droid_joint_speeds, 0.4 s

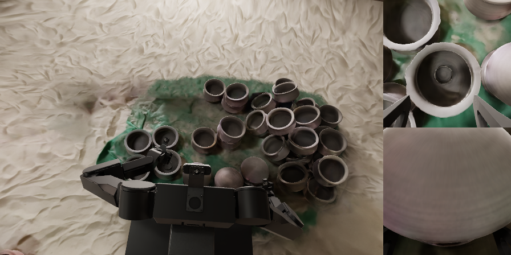R joints 2 39 34 -45 -38 16 -26, 301 -425 45, 82 20 -53, 24 -97 0, 100. L joints 29 -46 -70 112 50 40 -50, 370 178 253, 44 -17 -88, -38 -93 -1, 67. Camera -182 18 1498, 52 1 -86, 5 -100 2

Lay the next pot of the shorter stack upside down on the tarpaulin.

[-0.13, -0.03, 0.05, 0.12, 0.05, 0.08, -0.01, 0.00, 0.00, 0.00, 0.00, 0.00, 0.00, 0.00, 0.00, 0.32]
